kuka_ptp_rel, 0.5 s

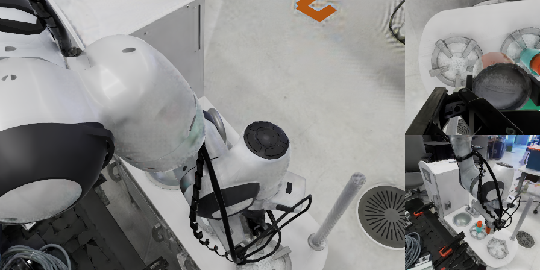R joints -11 48 0 -113 -1 161 -6, 564 -104 176, -2 2 -100, 7 100 1, 66. Camera 290 -349 1124, 29 43 -86, 83 -56 0

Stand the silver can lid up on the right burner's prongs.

PTP_REL {A1 -2.70, A2 7.53, A3 -0.35, A4 6.74, A5 1.14, A6 1.11, A7 -0.05}
GRIP(26.1)
